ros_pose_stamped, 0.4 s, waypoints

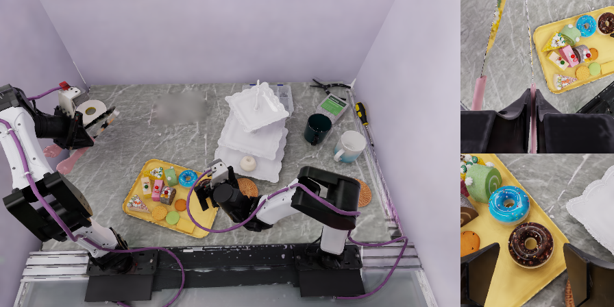R 228 48 59, 78 51 -37, 55 -83 0, 84. L 279 376 257, 47 -52 -72, -60 -78 17, 5. Camera -192 7 941, 52 -3 -85, -3 -100 2
right_pose: {position: {x: 0.2281, y: 0.0484, z: 0.0595}, orientation: {x: -0.792, y: -0.238, z: -0.538, w: 0.161}}
right_gripper: {position: 0.0838}
left_pose: {position: {x: 0.2789, y: 0.3760, z: 0.2571}, orientation: {x: 0.887, y: -0.268, z: 0.321, w: 0.195}}
left_gripper: {position: 0.0052}

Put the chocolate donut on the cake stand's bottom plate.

right_pose: {position: {x: 0.2356, y: 0.0560, z: 0.0306}, orientation: {x: -0.788, y: -0.237, z: -0.544, w: 0.166}}
right_gripper: {position: 0.0846}
left_pose: {position: {x: 0.2790, y: 0.3757, z: 0.2570}, orientation: {x: 0.887, y: -0.268, z: 0.321, w: 0.195}}
left_gripper: {position: 0.0000}
